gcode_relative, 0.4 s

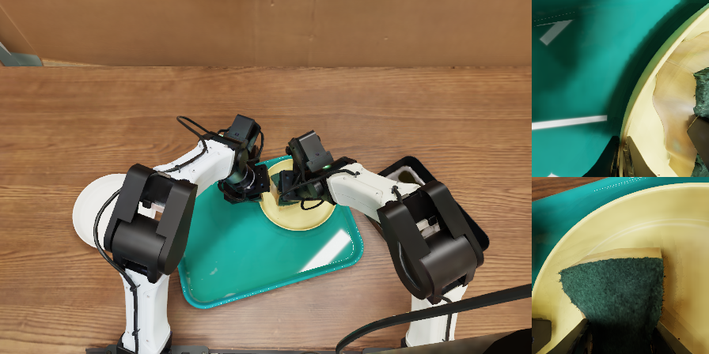R 379 -7 29, 29 37 -89, 16 -93 -33, 35. L 360 58 25, 2 -32 -95, 10 -94 32, 3. Camera -22 30 915, 44 1 -90, 1 -100 -1

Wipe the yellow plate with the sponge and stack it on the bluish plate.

T1 G91 G1 X-3.3 Y-28.9 Z1.5 A-3.9 B-0.2 C0.5 S31.2
T2 G91 G1 X0.0 Y0.6 Z-0.1 A0.1 B0.0 C0.1 S0.0
